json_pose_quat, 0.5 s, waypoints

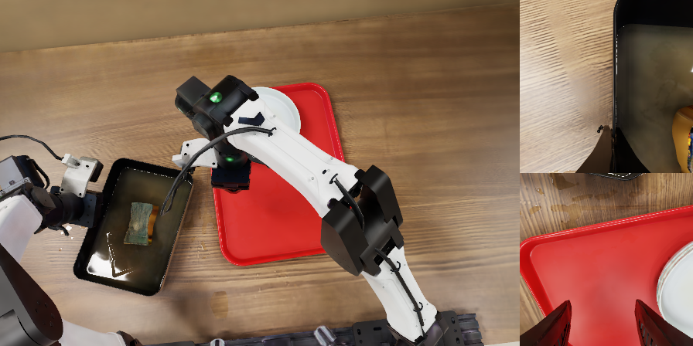R 321 45 123, -10 3 -99, 98 -14 -11, 51. L 327 338 37, 34 -25 -91, -32 -94 14, 3. Camera 66 12 861, 33 -2 -94, -10 -99 -1
{"right": {"position": [0.321, 0.045, 0.123], "rotation": [0.046, -0.755, -0.653, 0.029], "gripper": 0.051}, "left": {"position": [0.327, 0.338, 0.037], "rotation": [0.101, 0.966, -0.144, 0.189], "gripper": 0.003}}

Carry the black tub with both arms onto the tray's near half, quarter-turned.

{"right": {"position": [0.252, 0.132, 0.117], "rotation": [-0.007, -0.377, -0.926, -0.025], "gripper": 0.052}, "left": {"position": [0.323, 0.343, 0.040], "rotation": [0.089, 0.969, -0.133, 0.189], "gripper": 0.000}}
